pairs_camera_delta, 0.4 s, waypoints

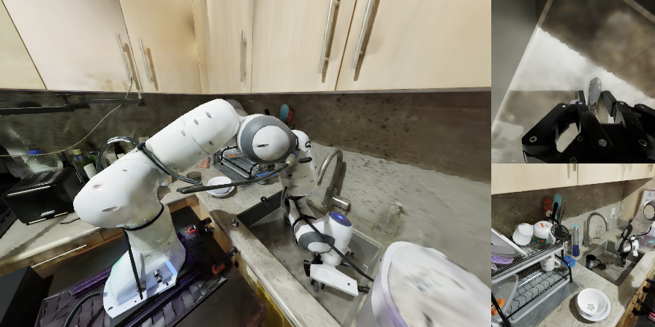R 299 501 599, -4 93 36, -92 -17 34, 35. Camera 561, 1 -91 -42

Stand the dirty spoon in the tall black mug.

position x=+0 y=+0 z=+0 rotation rx=+0.0 ry=+0.1 rz=+0.0 grip=-35
